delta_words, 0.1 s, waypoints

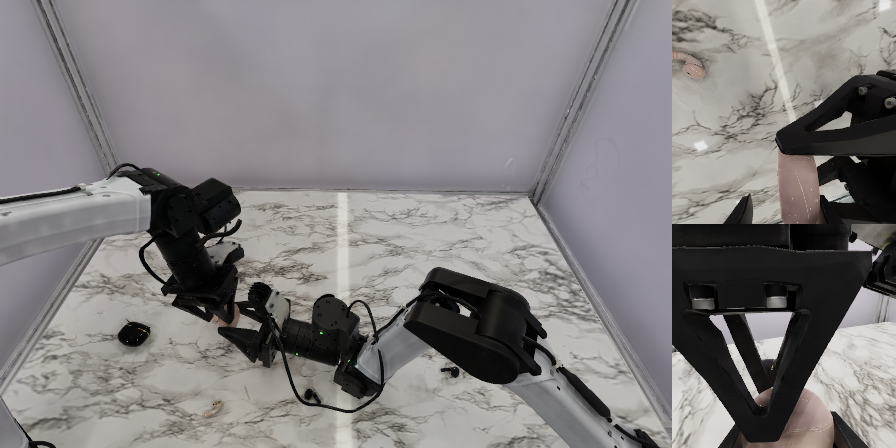R -169 577 411, -97 -8 24, 24 0 97, 49. L -187 554 404, 19 98 -7, 95 -20 -25, 39. Camera 673, 1 66 75, 100 -2 0

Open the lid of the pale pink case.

R down 1 cw 1 close 11 L right 4 up 3 away 8 tipaway 2 ccw 2 tipright 1 close 5
